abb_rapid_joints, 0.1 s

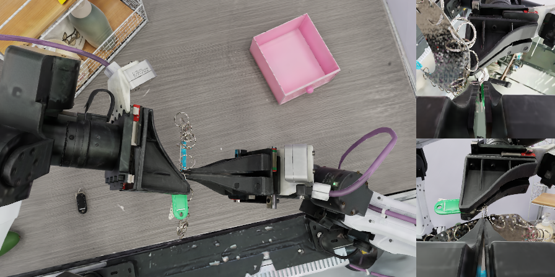R joints 51 72 25 77 -20 12, 176 21 330, 23 85 47, 97 -26 -1, 3. L joints -29 90 101 -80 57 -28, 167 41 350, -24 -83 -50, -10 -50 86, 4. Camera 141 5 764, 18 -4 -98, -22 -98 0
T_ROB_R: MoveAbsJ [51.5,71.7,24.6,77.4,-20.4,11.8], vmax, fine, tool0;
T_ROB_R: g_MoveTo 2.5;
T_ROB_L: MoveAbsJ [-28.9,89.9,101.0,-79.7,57.4,-27.5], vmax, fine, tool0;
T_ROB_L: g_MoveTo 4.2;

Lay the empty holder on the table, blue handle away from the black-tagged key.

T_ROB_R: MoveAbsJ [51.4,71.7,24.4,77.9,-20.3,11.7], vmax, fine, tool0;
T_ROB_R: g_MoveTo 0.0;
T_ROB_L: MoveAbsJ [-27.3,88.5,97.3,-76.7,61.6,-26.7], vmax, fine, tool0;
T_ROB_L: g_MoveTo 0.0;
